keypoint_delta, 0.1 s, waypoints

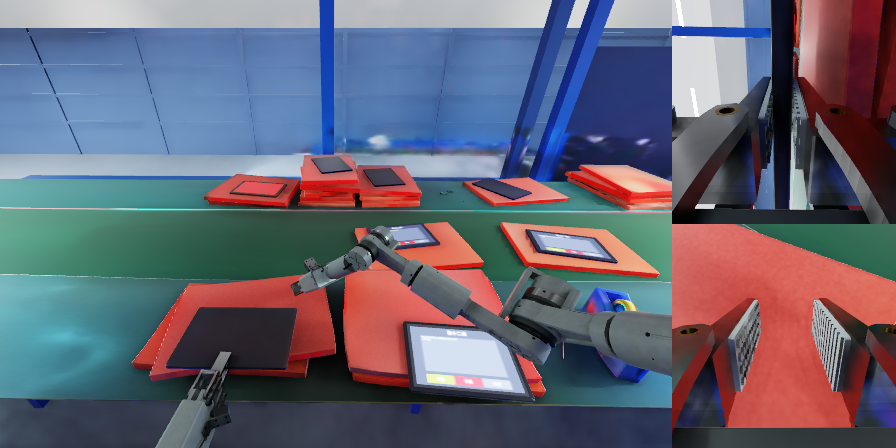R -92 559 628, -42 71 56, 80 0 60, 32. L -230 545 378, 8 2 100, 1 100 -2, 9. Base. Camera 638, 0 50 87, 100 0 0

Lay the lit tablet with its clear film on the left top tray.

R507491496498501497505501502 L492496502501491500501509499 B500500500
